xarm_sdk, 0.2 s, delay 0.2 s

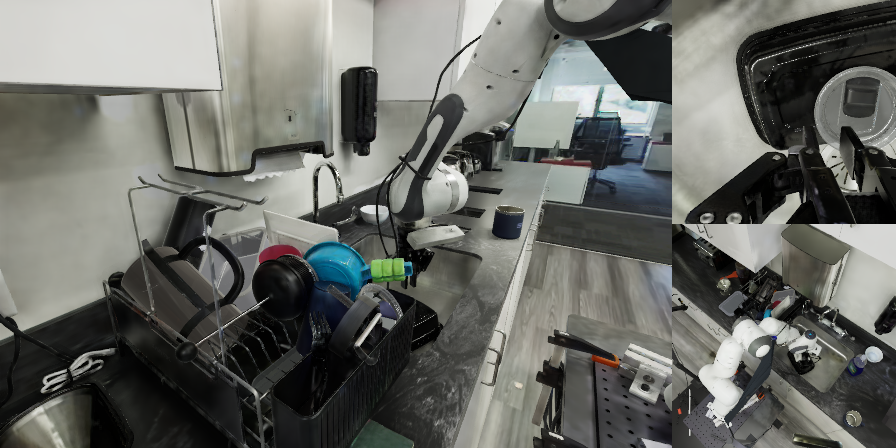R 541 -170 -9, 0 -1 -100, 56 83 -1, 23. Camera 256 568 437, 54 -77 -34, -82 -57 -1
arm.set_servo_cartesian([541.0, -170.2, -8.8, -179.5, 0.2, 145.9])
arm.set_gripper_position(222)

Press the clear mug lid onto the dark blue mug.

arm.set_servo_cartesian([541.0, -171.0, -8.2, -179.7, 0.3, 146.5])
